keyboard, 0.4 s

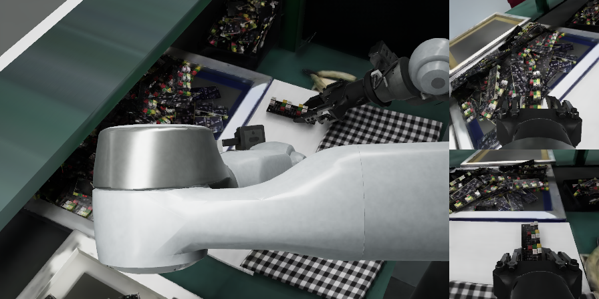R 160 861 811, -70 67 25, 35 3 94, 39. L -51 816 644, -44 64 63, 89 24 38, 50. Camera 889, 0 77 64, 100 0 0

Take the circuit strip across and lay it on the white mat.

R> a2 f8 w2 x39 L> a5 f6 w5
